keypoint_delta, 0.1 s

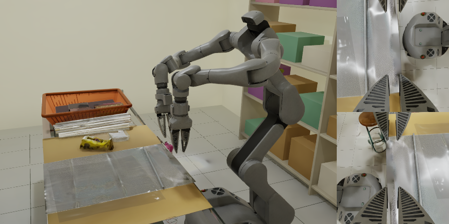R -1 723 1637, 12 91 -39, -96 0 -30, 27. L 54 722 1465, 0 100 -1, 96 0 30, 27. Base. Camera 841, 0 34 94, 100 0 0

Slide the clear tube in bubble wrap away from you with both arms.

R500500500505500501496500499 L500500500504500501496500499 B509504500
